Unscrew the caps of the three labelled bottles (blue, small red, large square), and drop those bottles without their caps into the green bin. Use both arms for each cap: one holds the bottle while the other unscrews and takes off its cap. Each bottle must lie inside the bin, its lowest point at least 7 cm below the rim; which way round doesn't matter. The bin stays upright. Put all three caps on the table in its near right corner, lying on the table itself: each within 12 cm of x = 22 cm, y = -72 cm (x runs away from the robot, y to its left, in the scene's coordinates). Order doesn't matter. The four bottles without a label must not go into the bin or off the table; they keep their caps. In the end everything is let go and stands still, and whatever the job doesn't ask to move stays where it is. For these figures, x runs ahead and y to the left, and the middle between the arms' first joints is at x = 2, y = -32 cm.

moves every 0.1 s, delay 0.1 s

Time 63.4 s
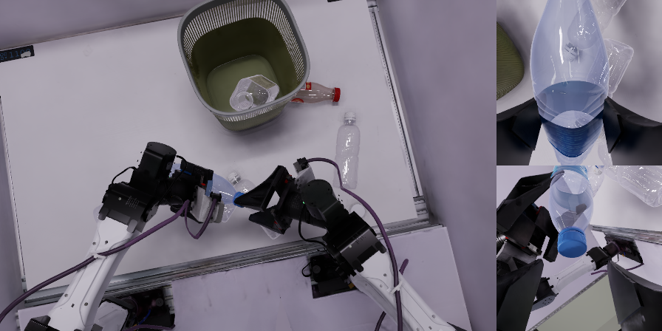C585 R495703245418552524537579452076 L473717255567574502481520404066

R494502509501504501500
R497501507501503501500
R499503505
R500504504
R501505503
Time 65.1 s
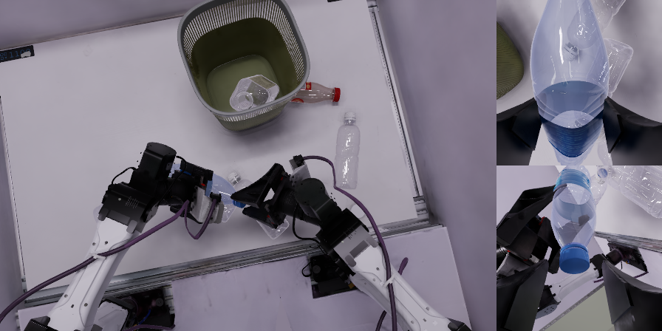C585 R493703247419551527534580451038 L473717255567574502481520404066

R500500500500500500479
R500500500500500500485
R500500500500500500487
R500500500500500500487
R500500500500500500487
R500500500510494496490
R500500500520487493490
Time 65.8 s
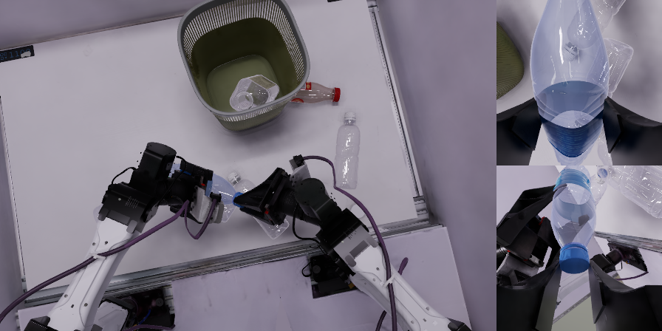C585 R493703247419551527534581452031 L473717255567574503481520404066

R501500500539475486490
R501498499555466481490
R502496499566459476490
R503497498571456474490 L502499498
R503497498574454473490 L502499498
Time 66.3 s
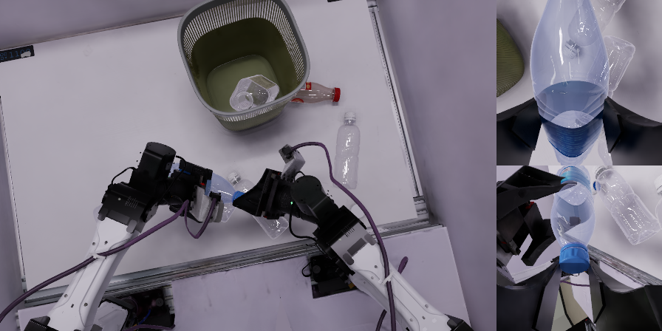C585 R493704247419551528556582514031 L473717255566575503482521404066

R504496498574453473490 L501499498
R505495498574453473490 L502499499
R506494499574453473490 L502498500
R509492498574453473490 L503498501
R510491497574453472490 L503498501
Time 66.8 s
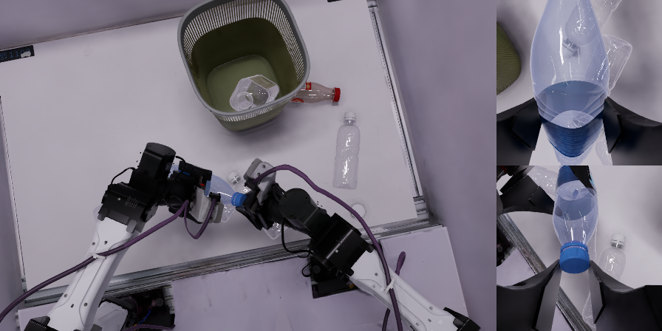C585 R494704247419551529542517589031 L472717254565576502481519404066

R511490497572454473490 L503498502
R512490497570456474490 L503498502
R513491497560462477490 L501499503
R512493497550468480490 L500500503
R510497500533479485490
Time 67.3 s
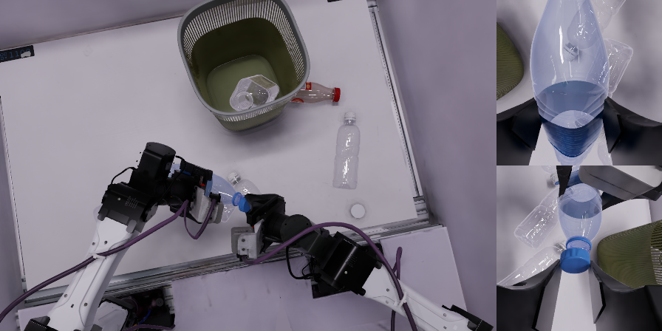C585 R497701245417549527491441580031 L473716255567574503481521404066

R507501501520488490490
R505504499510493493490 L498501499
R504504498505496495490 L498501499
R504502498503498497490 L498501499
R504502498502498497490 L498501499
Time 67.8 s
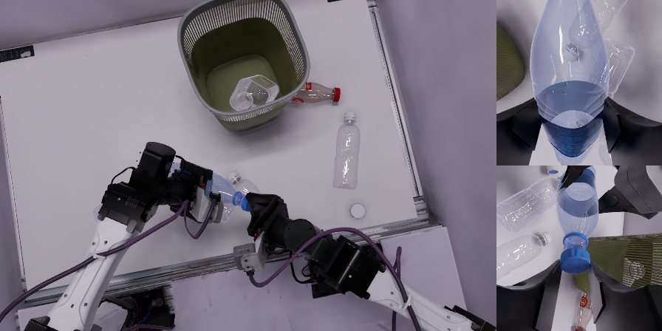C585 R498700246418551527479430568031 L473716255567574503481521404066

R503502497 L498501499
R502502498
R501501498
hold
hold
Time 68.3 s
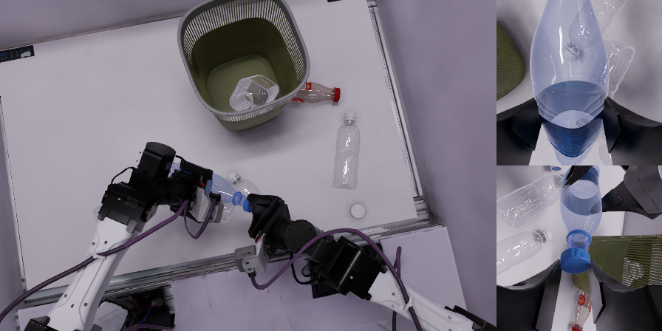C585 R499701245419552527476429567031 L473717255567574503481521404066

hold
hold
hold
hold
hold
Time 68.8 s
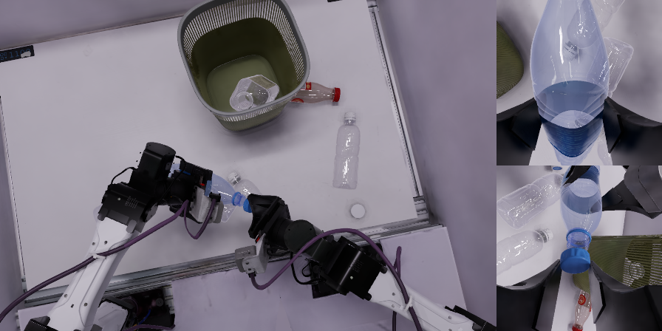C585 R499701245419552527476429567031 L473717255567575502481520404066

R509494498499501501490 L502483507501494494490
R519490495499502500490 L503467513502489488490
R537496496493510498490 L505441523504481479490
R551503498487519496490 L508418533508475470490
R562514503480529493490 L511402539510472464490
R567522504475534491490 L514395540511471460490
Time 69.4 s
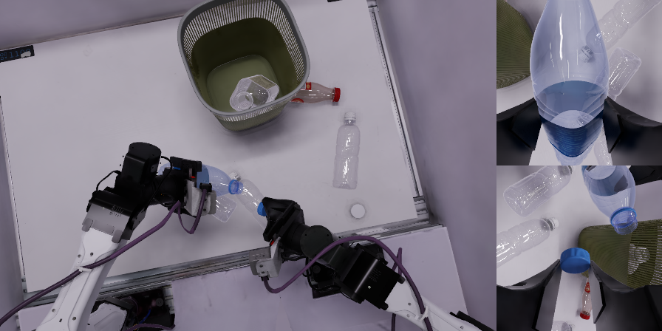C585 R511701243424556532483435574031 L472702261575562522508525403066

R570526505472537491490 L515395541510471459490
R572529504471539490490 L514396543510471459490
R572529500470539491490 L511397543510471459490
R569527497471537492490 L507396545510469460490
R566527495470536493490 L506395547512468461490
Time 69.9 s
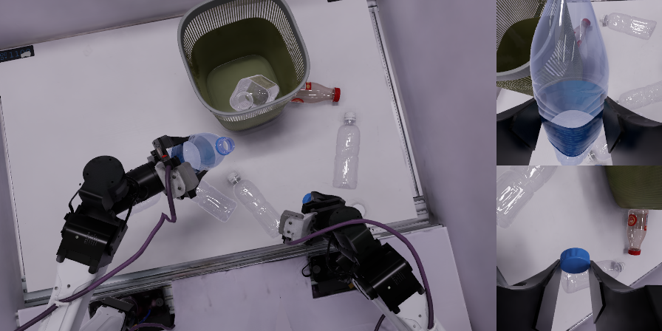C585 R539711248453576545520460589031 L476671274579526555551520417066

R562528494470534494490 L505394548513469462490
R560527493470533495490 L506412555512472466490
R559525494472532495490 L505436565508475471490
R559523496473531495490 L505469577505480478490
R559521498475530494490 L506489583503484483490
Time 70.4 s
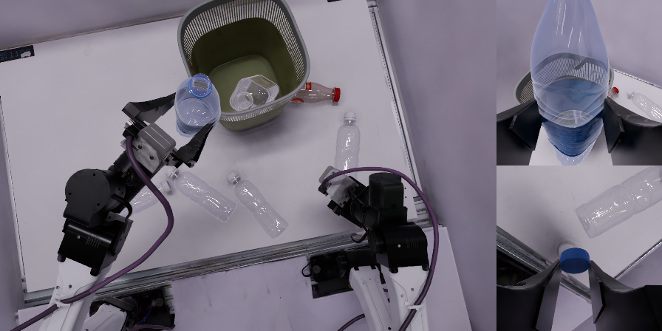C585 R565724249481594529562488577031 L480642291562494578578506438066

R562522499476530492490 L507506584503490488490
R563522500476531491490 L507514582504493491490
R560529501481527492490 L504521571505495494490
R556537504486523492490 L500526562506496495490
R545547505492515494490 L498531544507497496490
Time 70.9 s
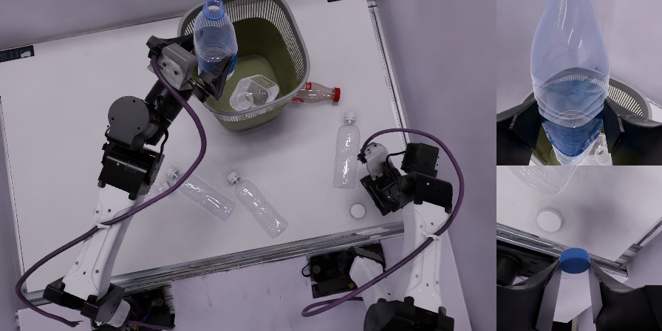C585 R587737249494600502586504551031 L485654320556494582582499443066

R535554504496509495490 L498531532508498496490
R522550501498504497490 L497522520509498495490
R515541501 L497517516508498496490
R511525504 L496510513507498496490
R508516503 L495505512506498497490
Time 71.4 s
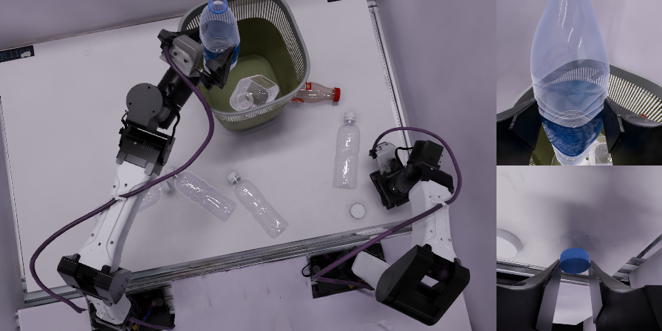C585 R595754250498600498590502543031 L485664325556490583583499444066

R505509500 L495504511505498497490
R503507496 L495505510504498498490
R502505493 L495507510503498498490
R501505492497500502490 L495509510503498498490
R500504491496500502490 L495509510502498498490
